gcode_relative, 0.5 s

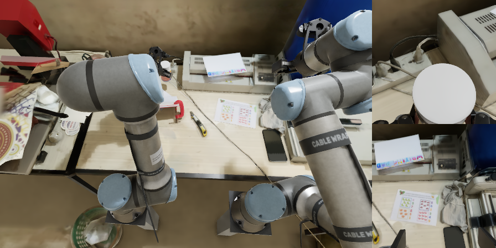R 374 -309 420, 48 -1 -88, -1 -100 0, 88. L 642 163 119, 60 -27 -75, -41 -91 0, 56. Camera -157 1 948, 51 3 -86, 7 -100 0

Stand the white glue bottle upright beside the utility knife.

T2 G91 G1 X-97.0 Y-62.1 Z45.1 A0.6 B0.9 C2.1 S16.0
